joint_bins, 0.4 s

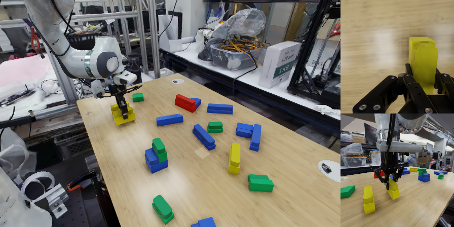R joints 33 18 5 -134 -6 153 50, 400 321 53, 0 -1 -100, 12 99 -1, 32. Camera 224 -384 508, 44 71 -56, 83 -55 -5

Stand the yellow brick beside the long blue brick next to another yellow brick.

128 130 128 129 128 129 128 0
